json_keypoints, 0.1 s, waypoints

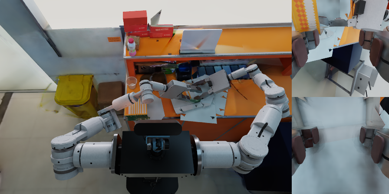R 573 -359 36, -3 72 -69, 100 4 0, 101. L 472 -308 181, 14 -80 -58, 10 -57 81, 102. Camera -125 28 1280, 47 2 -88, 0 -100 -2
{"right": {"points": [576.3, -446.0, 118.6, 512.4, -361.5, 35.9, 633.3, -357.2, 35.3]}, "left": {"points": [454.9, -212.0, 250.4, 477.7, -343.1, 230.3, 465.5, -273.3, 131.0]}}

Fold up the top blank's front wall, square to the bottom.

{"right": {"points": [575.9, -455.4, 107.9, 512.0, -364.2, 32.6, 632.9, -359.6, 32.9]}, "left": {"points": [457.0, -190.0, 230.1, 479.8, -321.3, 211.4, 467.5, -252.5, 111.4]}}
